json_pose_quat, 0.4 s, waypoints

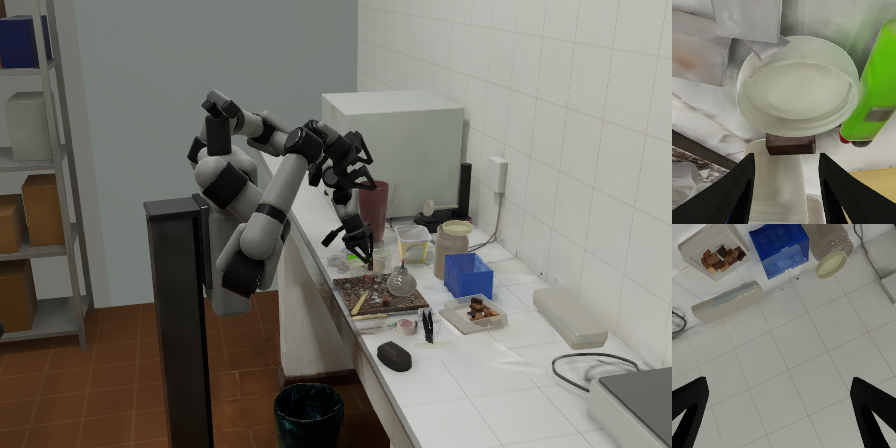R 277 -251 383, 78 4 -63, 29 86 41, 89. L 414 46 37, 33 -28 -90, 63 78 -2, 40. Camera -368 -1632 814, 35 87 -34, 93 -38 0
{"right": {"position": [0.277, -0.251, 0.383], "rotation": [0.411, 0.226, 0.874, 0.130], "gripper": 0.089}, "left": {"position": [0.414, 0.046, 0.037], "rotation": [0.205, 0.324, 0.920, -0.081], "gripper": 0.040}}

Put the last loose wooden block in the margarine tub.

{"left": {"position": [0.419, 0.042, 0.021], "rotation": [0.205, 0.324, 0.920, -0.083], "gripper": 0.035}}
